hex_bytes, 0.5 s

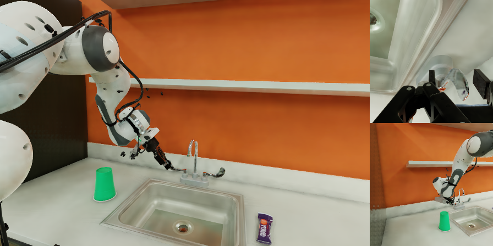R -74 363 877, 61 79 6, -12 2 99, 55. Camera 560, 1 16 99, 100 -4 0

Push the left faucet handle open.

7D553D8246F786D69A5E1
